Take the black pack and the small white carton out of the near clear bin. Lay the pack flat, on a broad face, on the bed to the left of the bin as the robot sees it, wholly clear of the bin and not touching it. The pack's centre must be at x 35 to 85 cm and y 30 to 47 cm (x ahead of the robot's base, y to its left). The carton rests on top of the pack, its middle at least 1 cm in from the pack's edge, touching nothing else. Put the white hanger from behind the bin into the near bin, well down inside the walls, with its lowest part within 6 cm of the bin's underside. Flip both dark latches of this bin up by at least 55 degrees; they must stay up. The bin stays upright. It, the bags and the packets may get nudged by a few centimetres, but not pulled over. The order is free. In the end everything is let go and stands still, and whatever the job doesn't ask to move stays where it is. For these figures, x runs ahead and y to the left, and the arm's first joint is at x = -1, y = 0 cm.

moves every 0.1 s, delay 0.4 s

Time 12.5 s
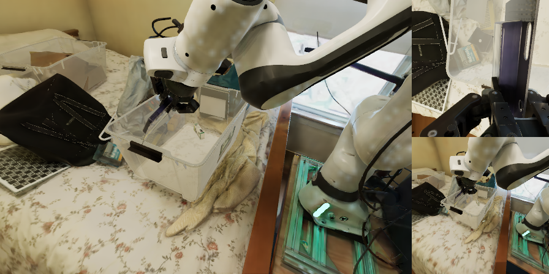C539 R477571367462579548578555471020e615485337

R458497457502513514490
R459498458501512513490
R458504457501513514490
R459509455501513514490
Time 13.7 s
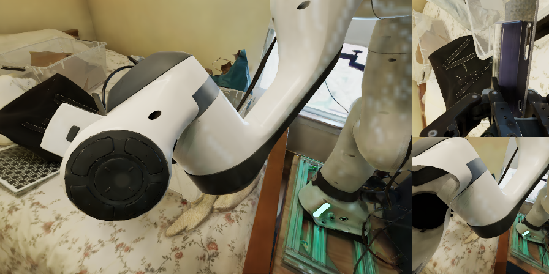C539 R455577338464554576537583459020e572496347

R483526481498502503490
R485529484499502503490
R486534485499502503490
R488526486499501503490
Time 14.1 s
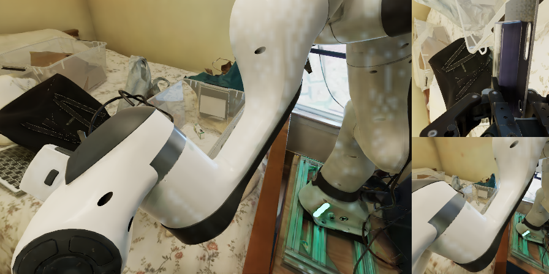C539 R450588332467551580530586458020e559505345

R489529487499501503490
R490530488499501503490
R490535488499501503490
R491526489
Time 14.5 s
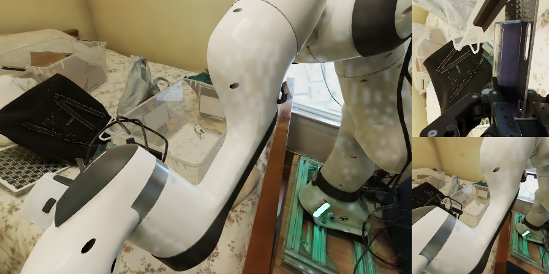C539 R447599329468550581526586457020e552513342

R491529489499501502490
R491530489499501503490
R490535489499501503490
R491527489
